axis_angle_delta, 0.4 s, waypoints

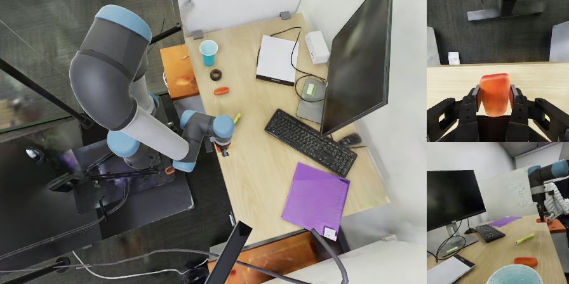R 363 -88 75, 1 0 -100, 10 99 0, 37. Camera 235 -334 1093, 9 26 -96, 94 -33 0

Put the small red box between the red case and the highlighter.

position: 7.3 14.0 0.7; rotation: -0.05 0.14 0.99 4.1; gripper: 0.0
